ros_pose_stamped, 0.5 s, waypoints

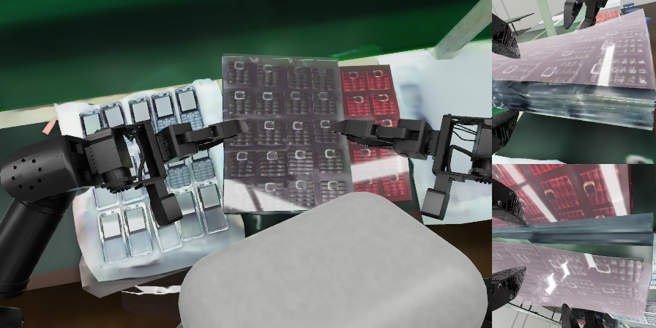R 341 -188 216, 41 72 -57, 8 59 80, 58. L 371 21 218, 22 -80 -56, 7 59 -81, 68. Camera 152 33 882, 22 -3 -97, -15 -99 0
right_pose: {position: {x: 0.3414, y: -0.1885, z: 0.2164}, orientation: {x: 0.129, y: 0.875, z: 0.434, w: 0.169}}
right_gripper: {position: 0.0582}
left_pose: {position: {x: 0.3714, y: 0.0211, z: 0.2177}, orientation: {x: -0.021, y: 0.884, z: -0.453, w: 0.114}}
left_gripper: {position: 0.0682}

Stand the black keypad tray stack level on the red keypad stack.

right_pose: {position: {x: 0.3496, y: -0.2984, z: 0.2063}, orientation: {x: 0.117, y: 0.871, z: 0.447, w: 0.166}}
right_gripper: {position: 0.0557}
left_pose: {position: {x: 0.3727, y: -0.1003, z: 0.2072}, orientation: {x: -0.025, y: 0.879, z: -0.463, w: 0.115}}
left_gripper: {position: 0.0644}
